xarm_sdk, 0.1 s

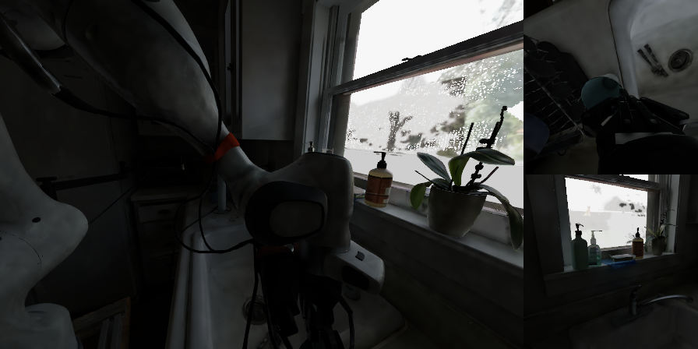R 396 -218 111, -5 -11 -99, 47 87 -12, 4. Camera 184 -341 477, 56 80 -22, 82 -57 3
arm.set_servo_cartesian([396.4, -218.0, 110.9, -173.3, 0.3, 151.8])
arm.set_gripper_position(35)

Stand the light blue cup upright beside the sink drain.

arm.set_servo_cartesian([398.9, -212.7, 150.9, -173.3, 0.1, 151.8])
arm.set_gripper_position(0)
